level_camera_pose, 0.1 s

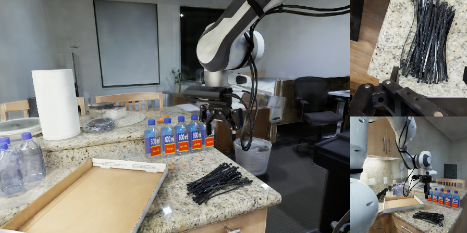R 141 243 662, 4 100 0, -68 3 73, 88. Camera 422, -1 24 97, 100 2 0
R535561416504600500432503573088

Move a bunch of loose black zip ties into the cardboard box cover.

R529564417500600500439500579088
